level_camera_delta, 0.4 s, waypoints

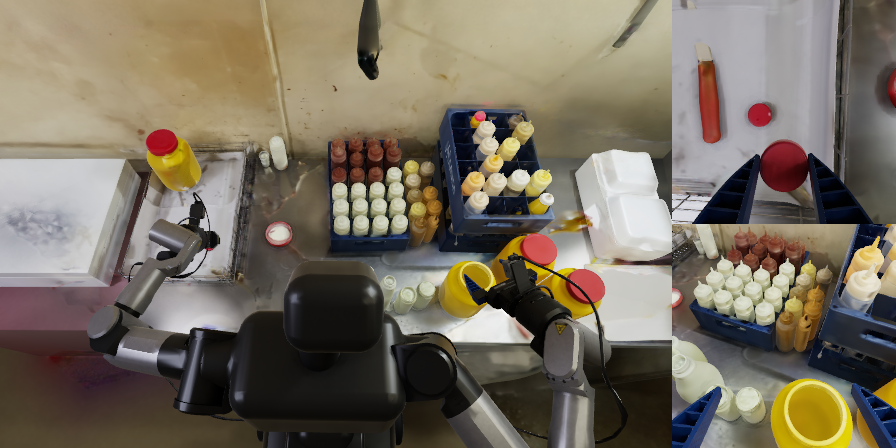R 389 942 348, -29 59 76, 93 -3 38, 102. L -435 1173 549, -3 90 43, 100 0 6, 37. Camera 1343, 0 89 46, 100 0 0

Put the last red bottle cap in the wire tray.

L445572495500498500463
